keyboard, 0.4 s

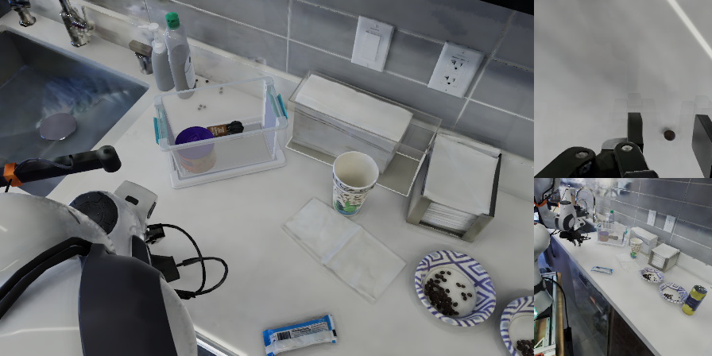R -271 820 391, -12 94 32, -93 0 -36, 34. Camera 851, 0 83 56, 100 0 0

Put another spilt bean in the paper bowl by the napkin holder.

> a8 f3 w9
